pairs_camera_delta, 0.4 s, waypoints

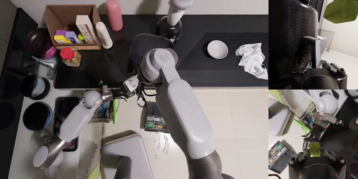R -19 -14 646, -29 18 94, -59 -81 -3, 24. L 45 -13 795, 94 -22 27, 32 86 -41, 28. Camera 863, 0 -22 -98

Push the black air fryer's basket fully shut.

R: position x=+0 y=+0 z=+0 rotation rx=+0.1 ry=+0.0 rz=+0.0 grip=-24 | L: position x=-12 y=+2 z=-2 rotation rx=+0.6 ry=-0.5 rz=-0.4 grip=+29
